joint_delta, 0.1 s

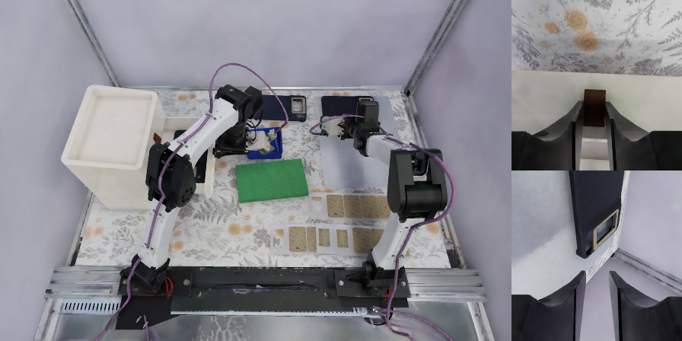R joints 2 108 64 7 1 -89, 516 -327 98, 81 0 -59, 59 0 81, 26. L joints -33 127 123 -88 -7 57, 365 133 132, 6 15 -99, -100 0 -6, 21. Camera -182 7 951, 51 2 -86, 1 -100 -1

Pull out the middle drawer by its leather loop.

R500501501501497499501 L501499499498501495479
